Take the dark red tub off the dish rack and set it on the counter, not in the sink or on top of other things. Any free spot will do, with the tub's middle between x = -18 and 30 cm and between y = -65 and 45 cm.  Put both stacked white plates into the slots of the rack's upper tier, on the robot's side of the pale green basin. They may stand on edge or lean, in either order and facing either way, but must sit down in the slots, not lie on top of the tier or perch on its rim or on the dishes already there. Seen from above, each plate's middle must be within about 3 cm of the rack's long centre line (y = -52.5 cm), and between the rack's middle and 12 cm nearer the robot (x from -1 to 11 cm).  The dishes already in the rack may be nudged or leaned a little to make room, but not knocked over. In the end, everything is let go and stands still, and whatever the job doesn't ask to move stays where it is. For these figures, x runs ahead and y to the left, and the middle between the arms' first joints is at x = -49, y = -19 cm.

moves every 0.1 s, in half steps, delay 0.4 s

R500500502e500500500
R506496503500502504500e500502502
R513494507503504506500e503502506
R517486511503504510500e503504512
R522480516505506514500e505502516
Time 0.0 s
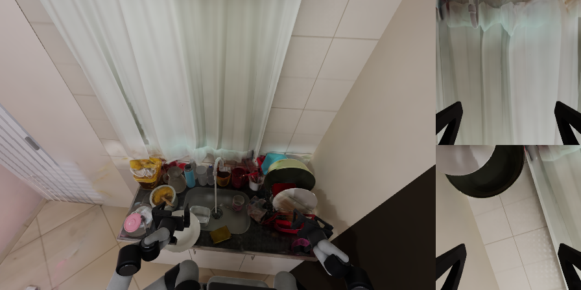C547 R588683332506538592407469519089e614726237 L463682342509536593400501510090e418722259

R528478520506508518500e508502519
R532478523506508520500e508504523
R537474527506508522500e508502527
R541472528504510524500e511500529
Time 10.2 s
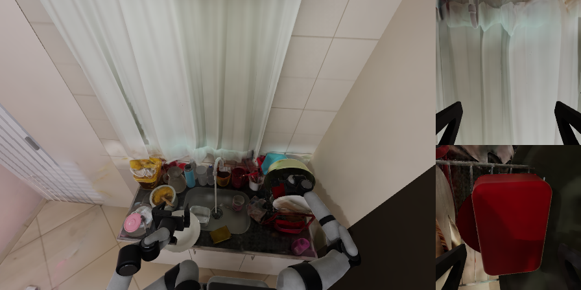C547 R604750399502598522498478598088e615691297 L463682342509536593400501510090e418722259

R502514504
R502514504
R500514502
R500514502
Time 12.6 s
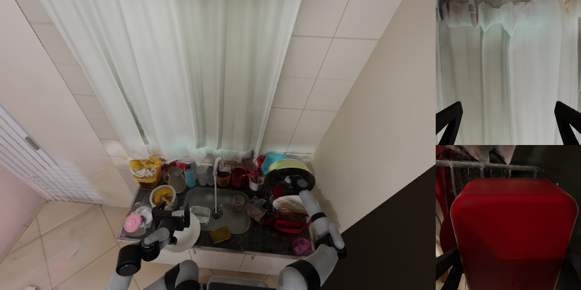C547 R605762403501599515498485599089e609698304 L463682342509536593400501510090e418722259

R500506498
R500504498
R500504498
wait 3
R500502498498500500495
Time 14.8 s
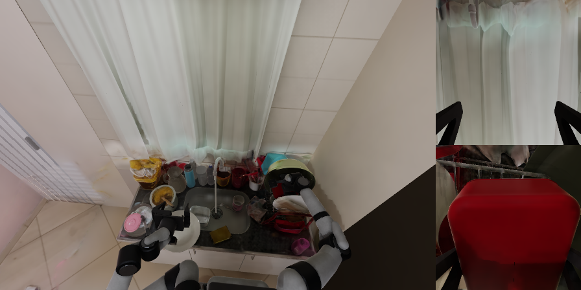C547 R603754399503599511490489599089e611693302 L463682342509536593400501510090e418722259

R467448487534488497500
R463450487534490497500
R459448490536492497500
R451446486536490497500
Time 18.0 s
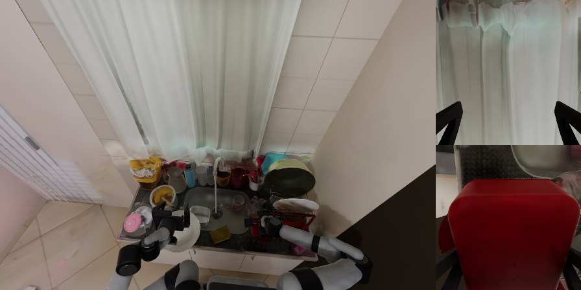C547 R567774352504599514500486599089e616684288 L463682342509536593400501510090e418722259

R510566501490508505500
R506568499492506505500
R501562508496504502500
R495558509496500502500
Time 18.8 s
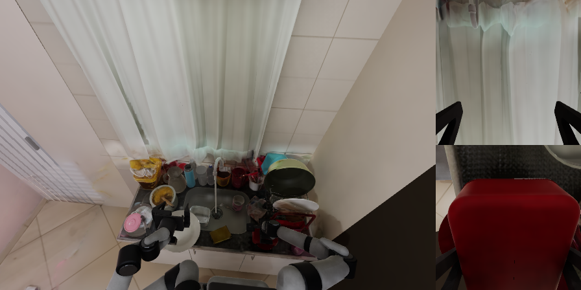C547 R572800349501600500509500600089e615700293 L463682342509536593400501510090e418722259

R495512512
R497508514
R500506518
R499506516
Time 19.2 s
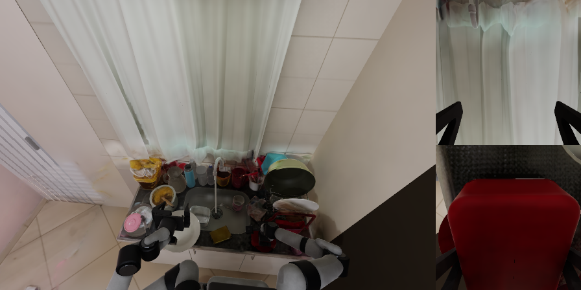C547 R572809349501600498509502600089e613706295 L463682342509536593400501510090e418722259

R499506514
R497506514
R499506514502502500500
R499504510
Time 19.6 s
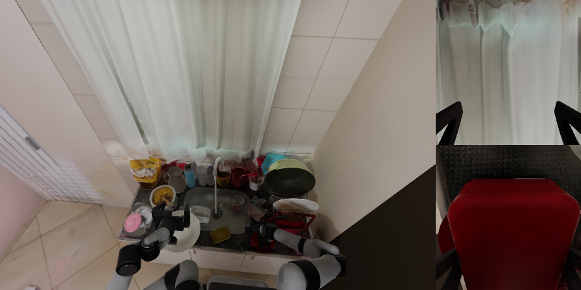C547 R572812349501600498509502600089e612708295 L463682342509536593400501510090e418722259

R500502504
hold
hold
hold
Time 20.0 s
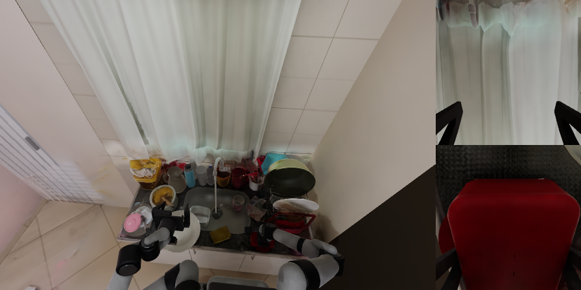C547 R571814350501600499509501600089e611710296 L463682342509536593400501510090e418722259

R502500502500500500514
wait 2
R498496504
R498496504
R498480504
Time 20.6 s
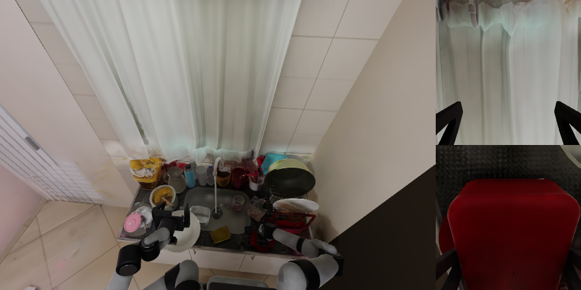C547 R571814351501600499509501600089e611710296 L463682342509536593400501510090e418722259

R498464504
R498442502
R506434495498504500500
R506422481495508507500
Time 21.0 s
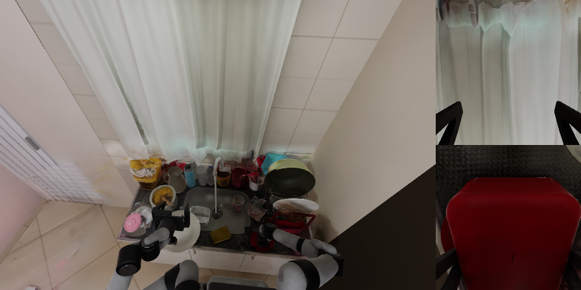C547 R571815350501600499509501600089e611710296 L463682342509536593400501510090e418722259

R506412473493512511500
R509406465489518517500
R509406461486522521500
R506416455484526522500
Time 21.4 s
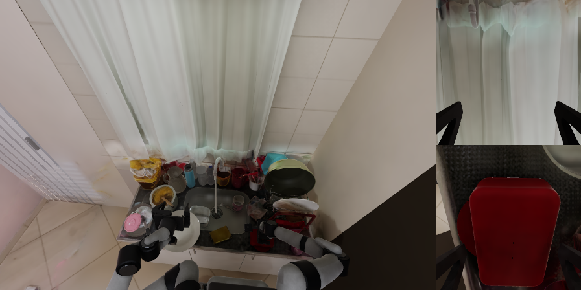C547 R570804350498600498509502600089e613703294 L463682342509536593400501510090e418722259

R498422456482526522500
R490426461482524522500
R491430465482526522500
R485436469480526520500
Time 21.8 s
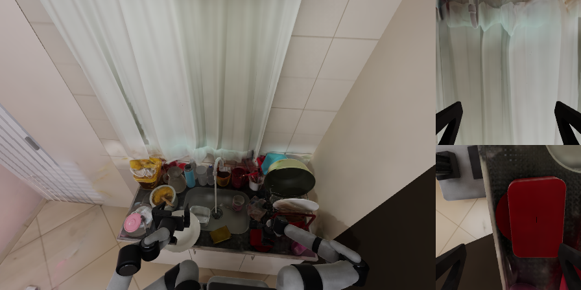C547 R570786342484598490521513597089e619692286 L463682342509536593400501510090e418722259

R481442472480526520500
R474446478482526520500
R474450480480528518500
R471456489480528518500
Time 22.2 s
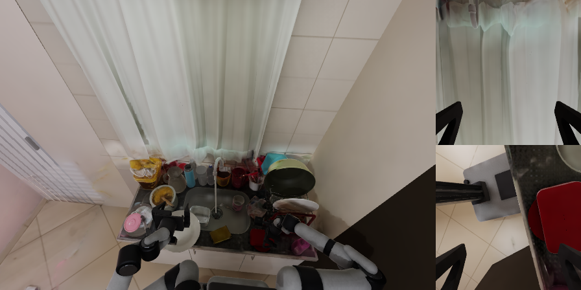C547 R567772334465592482535530589089e621683278 L463682342509536593400501510090e418722259

R469458491482528518500
R469466495481528516500
R468468497479528514500
R464474501479528514500
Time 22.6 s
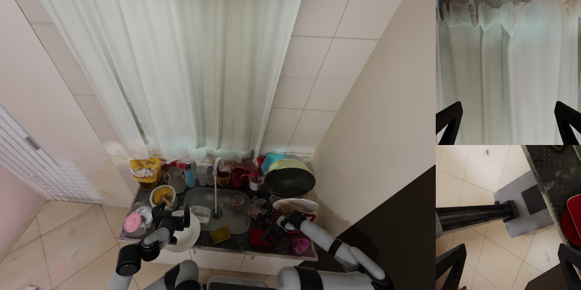C547 R560761329447582476544550574089e622680275 L463682342509536593400501510090e418722259

R458474504479528514500
R454480502479528514500
R454486500477528514500
R448490505477528514500
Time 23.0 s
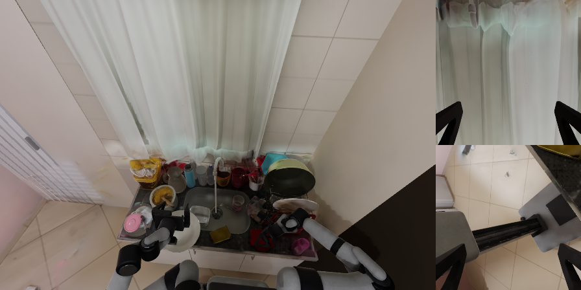C547 R553755328433571478551566555089e622679275 L463682342509536593400501510090e418722259

R447490511481528512500
R443494511481528512500
R443498511479530512500
R441504513479530512500
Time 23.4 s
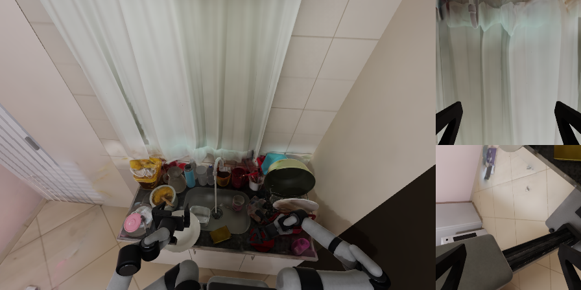C547 R543751328421559482552579532089e621681278 L463682342509536593400501510090e418722259

R437508514479530510500
R431514512481530510500
R426516507481530510500
R452508498487516507500
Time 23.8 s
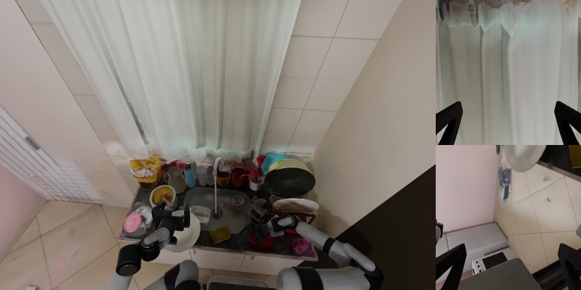C547 R532750331414550493549587509089e620684281 L463682342509536593400501510090e418722259

R453518496483518510500
R448530505480526506500
R447520497483520508500
R443524489483516510500
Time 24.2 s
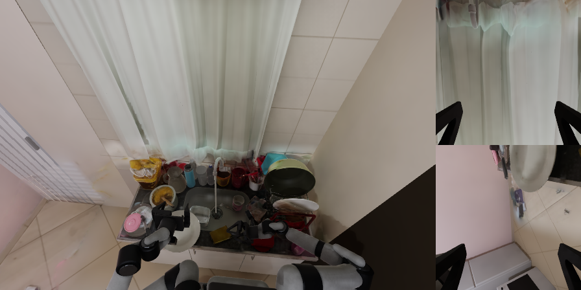C547 R519752335411544507543590490089e620695283 L463682342509536593400501510090e418722259

R442528507488522505500
R442524507492520505500e472524529
R446528507496520502500e470522529
R445534513500524502500
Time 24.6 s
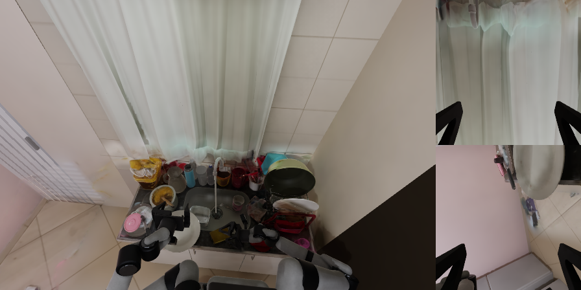C547 R509757336411541517537590475089e619716282 L463682342509536593400501510090e418722259

R441536509500524504500
R440542497502520504500e455552518
R443548493506520503500e453546516
R446546497508520501500
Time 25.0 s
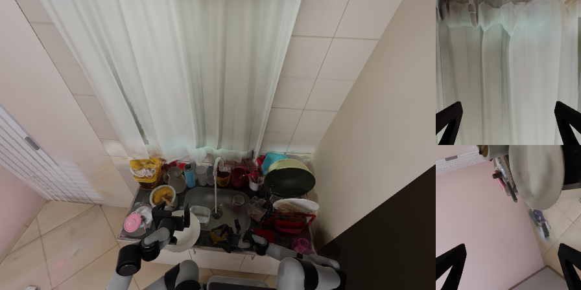C547 R499764337414542530531588464089e613723286 L463682342509536593400501510090e418722259

R464522501506514503500
R465530487508510503500
R467544487516512501500e460532504
R462554477514512501500e456534502
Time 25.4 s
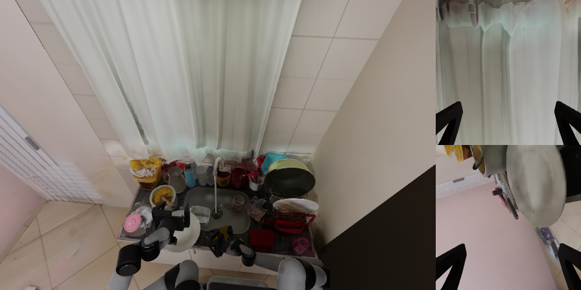C547 R488775338420541544524589462089e604733289 L463682342509536593400501510090e418722259

R471528487512508501500
R479518494512506501500
R485522487512504501500
R486528481510504501500
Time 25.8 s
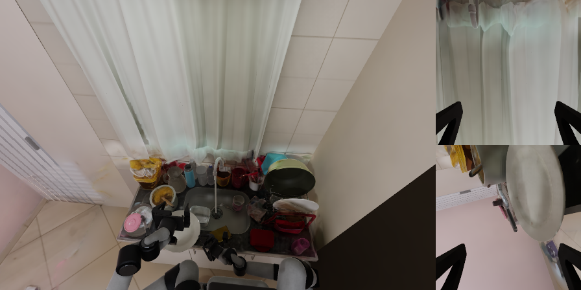C547 R482783336425536555521592468089e597741288 L463682342509536593400501510090e418722259

R489520485508504501500e484510501
R489512491506502501500e486504505
R491508495506500499500
R496508500506502499500
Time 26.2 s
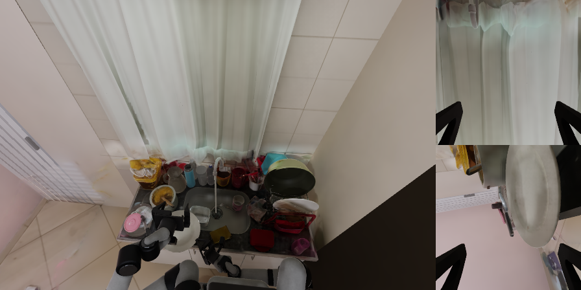C547 R478788334427531561520595475089e591746288 L463682342509536593400501510090e418722259

R493510495506502501500
R491512491506502501500
R493508491
R495502494
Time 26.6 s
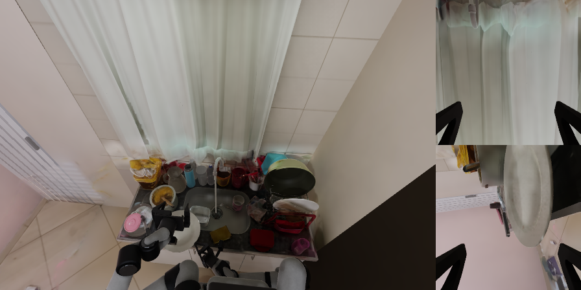C547 R477791332429529564520596479089e589748287 L463682342509536593400501510090e418722259

hold
hold
hold
R496518504502500500495
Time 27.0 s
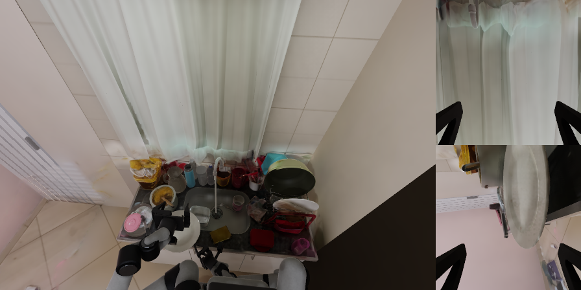C547 R476794331429527566519596481089e587749286 L463682342509536593400501510090e418722259

R495536512502500500495
R495546516500500500490
R494542521498500502490
R492540519498500502490
R490534519498500500490
R484524520498500500490
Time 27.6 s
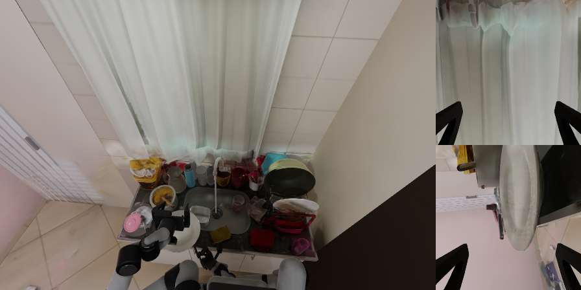C547 R475798332429526566520597483083e585751286 L463682342509536593400501510090e418722259

R478512522500500502490
R476508522500500502490
R478508518498500502490
R487504513498500502490
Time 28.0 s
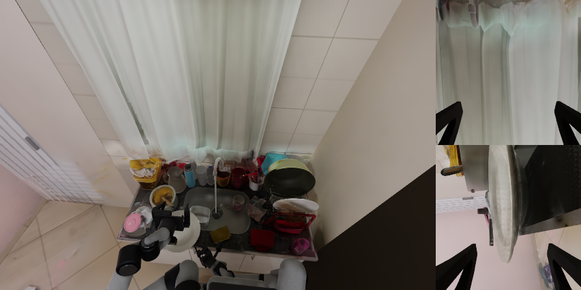C547 R474807336429527566520596483066e581753286 L463682342509536593400501510090e418722259

R489500511498500502490
R489502511498500500490
R487500513500500500490
R489500513498500500490
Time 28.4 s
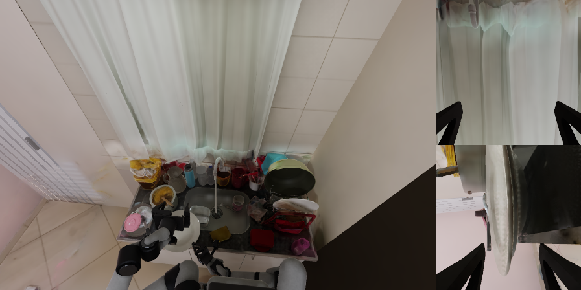C547 R470809339429526566520597483050e576754287 L463682342509536593400501510090e418722259

R489502513498500500490
R489504513498502500490
R495504509498500500492
R498502504
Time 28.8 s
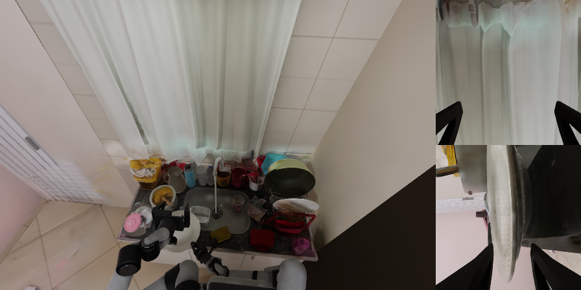C547 R468808341429525566519597484034e574754288 L463682342509536593400501510090e418722259

R502502504
R502502504
R502502504
R502502504
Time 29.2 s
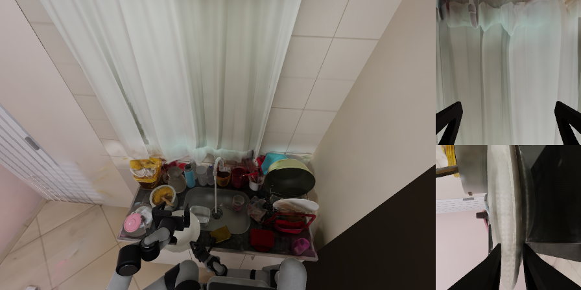C547 R466809343429525566519597484020e572755288 L463682342509536593400501510090e418722259

R502502502
hold
hold
R500500502500500500480
R500500502500500500480
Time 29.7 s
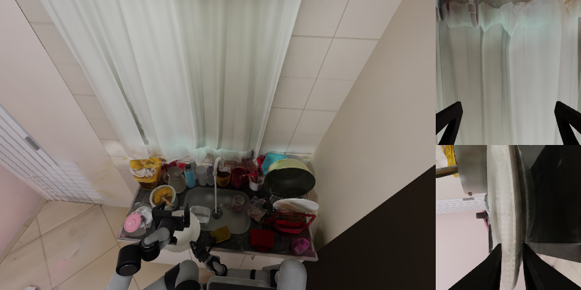C547 R466809343429525566519597483020e572755288 L463682342509536593400501510090e418722259

R500500502500502500494
hold
hold
hold
R498482498
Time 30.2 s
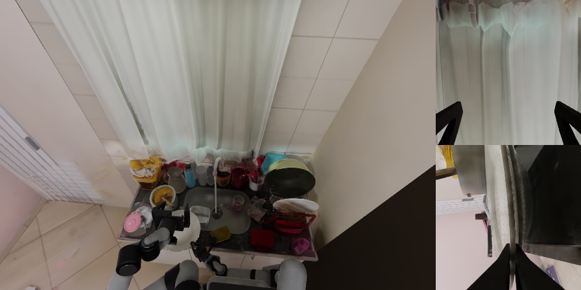C547 R466809343429526566519597482004e572755288 L463682342509536593400501510090e418722259

R498464498
R502444496502498500496
R504430498
R515420509504490502496
R524414518504482500496
R518438520506488499496
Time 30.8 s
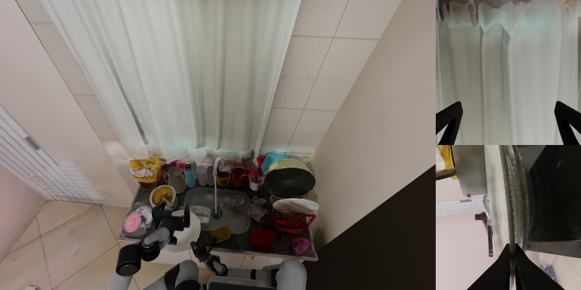C547 R467807342430529565521596480004e574754289 L463682342509536593400501510090e418722259

R503466514506496503496
R490480501505498506496
R488478499505498506496
R488476503505500506496
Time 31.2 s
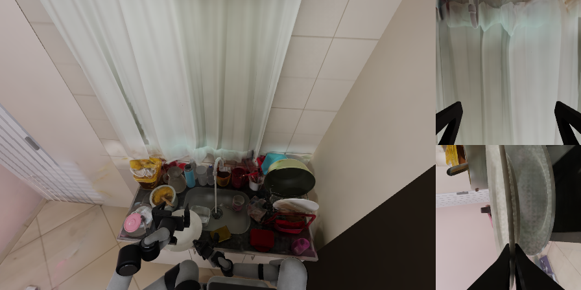C547 R472797343427532560526595480004e582748293 L463682342509536593400501510090e418722259

R488478503505500506496
R488478501505498506496
R490480501505500506496
R494488503
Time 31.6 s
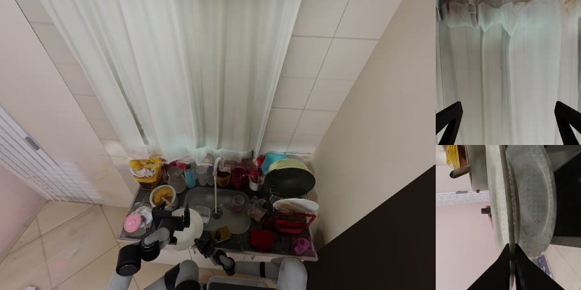C547 R473796343427533559527594481004e584747294 L463682342509536593400501510090e418722259

R498494502
R500498500
hold
R525488510499486494496
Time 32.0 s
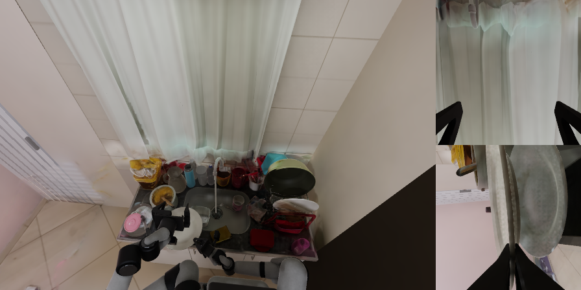C547 R472794343426530560525595483004e584746294 L463682342509536593400501510090e418722259

R550476518499474488496
R550482526499480486496
R560486537501484484496
R564484524498472482496
R550484518499478488496
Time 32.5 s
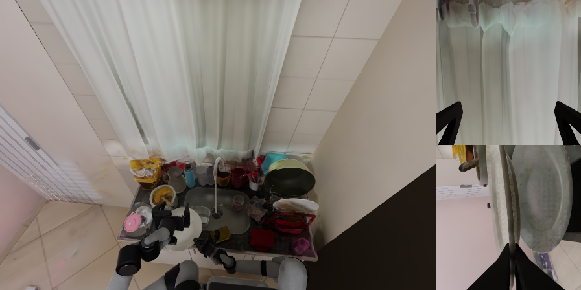C547 R473792342421531554527595484004e586744295 L463682342509536593400501510090e418722259

R557484533501482486496
R563480530499474484496
R552486525499482486496
R558486539503486486496
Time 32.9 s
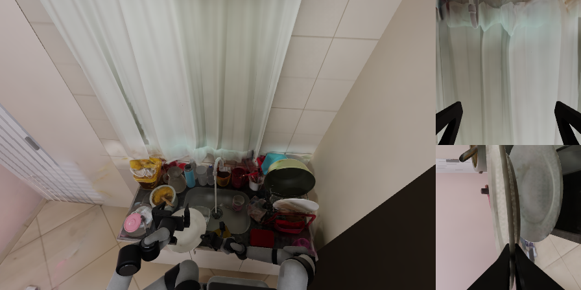C547 R483788346416538539537592490004e595731301 L463682342509536593400501510090e418722259

R565484530500474482496
R575478533500468480496
R574472546502470482496e505446516
R570470542504470482496e499454516
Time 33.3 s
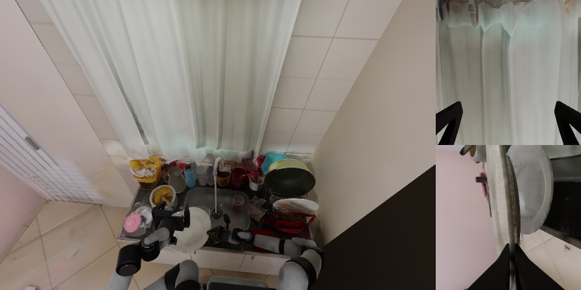C547 R491784349414545525546589497004e600720304 L463682342509536593400501510090e418722259

R565474532502470482496
R556476525502470480496
R551470530506470481496
R543466530507470483496
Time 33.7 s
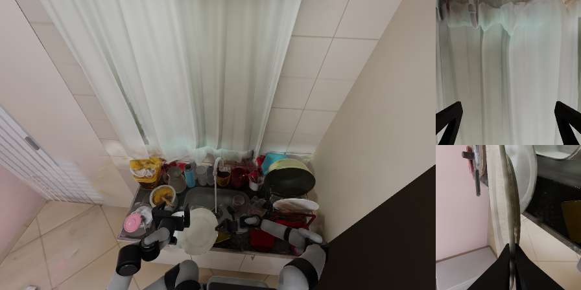C547 R503780353417556504556582511004e601709307 L463682342509536593400501510090e418722259

R541466530506472481496
R537466527508472481496
R530462523510472481496
R524458526512474481496
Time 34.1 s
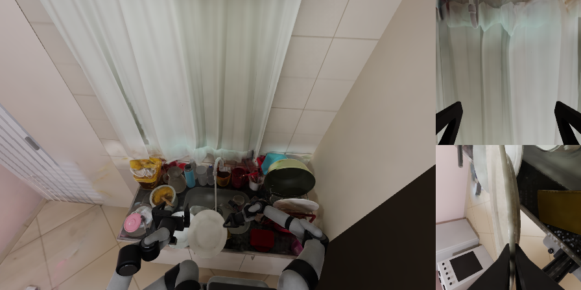C547 R514776355427567485561573529004e598702312 L463682342509536593400501510090e418722259

R522456526512474481496
R519450528515476483496
R519446528516476482496
R521438530520476482496
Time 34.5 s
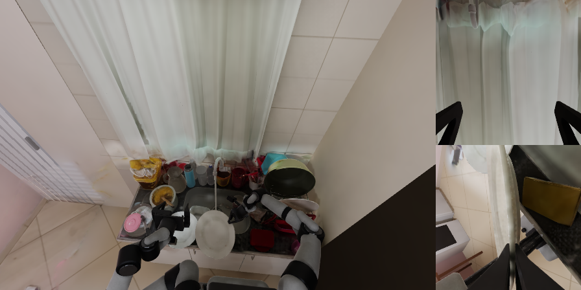C547 R521771357443578473562562549004e593695316 L463682342509536593400501510090e418722259

R517432531520476482496e473418494
R523428534522476482496e471410487
R528422544525476484496
R535412555529476485496
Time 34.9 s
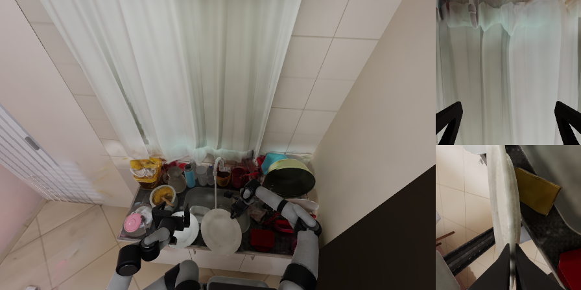C547 R524763361460587472557547567004e588687318 L463682342509536593400501510090e418722259

R539412553527476486496
R545410552527476486496
R551406556529478487496
R560400561531478487496
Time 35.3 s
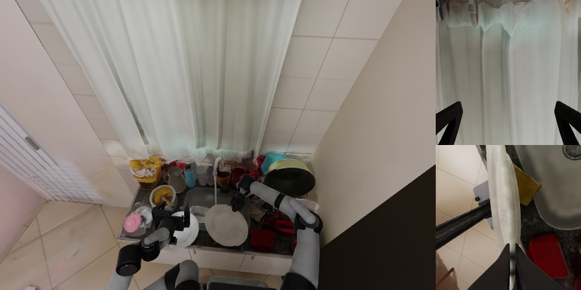C547 R527749366476595478544531584004e582672316 L463682342509536593400501510090e418722259

R562398563531478489496
R566396564531480489496
R570394568531480491496
R580396567531484491496
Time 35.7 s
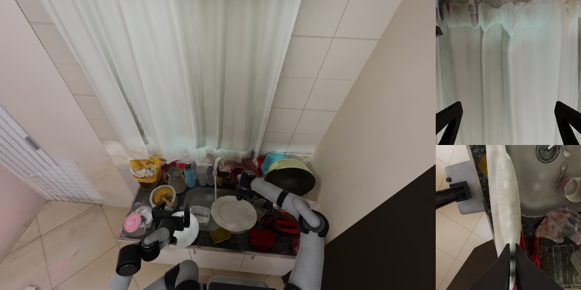C547 R533733375489599490526512596004e580659310 L463682342509536593400501510090e418722259

R586398565530486493496
R587420548522496496496e534494473
R588442536518504500496e536500477
R585464525512506501496
